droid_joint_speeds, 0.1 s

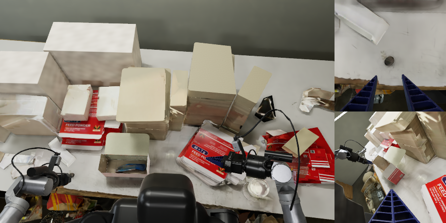R joints 13 -67 -32 -121 -138 71 -110, 280 -196 279, 28 91 -30, 65 -41 -65, 0. L joints 79 82 55 -123 89 43 85, 218 492 73, 34 0 -94, 0 -100 0, 47. Camera 9 -31 1242, 45 2 -89, 3 -100 0

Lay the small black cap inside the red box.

[0.00, 0.00, 0.00, 0.00, 0.00, 0.00, 0.00, 1.00, -0.05, 0.28, -0.34, 0.10, -0.22, -0.34, -0.25, 0.54]
